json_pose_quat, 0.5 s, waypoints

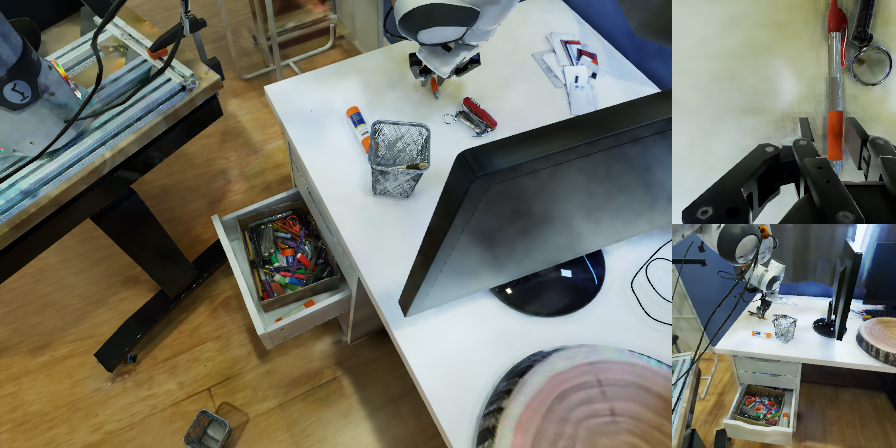R 402 590 24, -28 22 -93, 69 72 -4, 30. Camera 692 -46 666, -30 35 -89, 75 66 0
{"arm": {"position": [0.402, 0.590, 0.024], "rotation": [0.174, -0.370, -0.911, -0.051], "gripper": 0.030}}

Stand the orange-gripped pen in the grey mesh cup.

{"arm": {"position": [0.408, 0.593, 0.012], "rotation": [0.162, -0.368, -0.914, -0.062]}}
